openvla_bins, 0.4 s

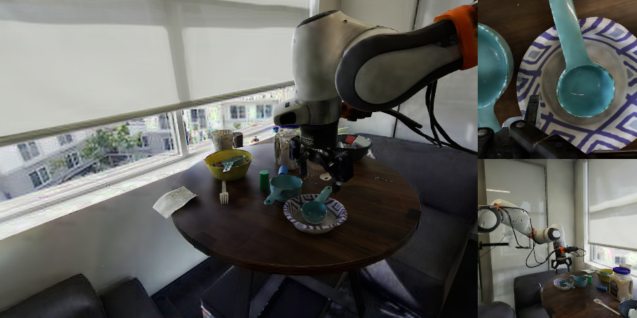R 188 58 573, 18 84 51, 60 32 -74, 88. Camera 389, -7 -92 -38

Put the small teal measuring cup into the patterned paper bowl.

128 128 128 128 128 129 255
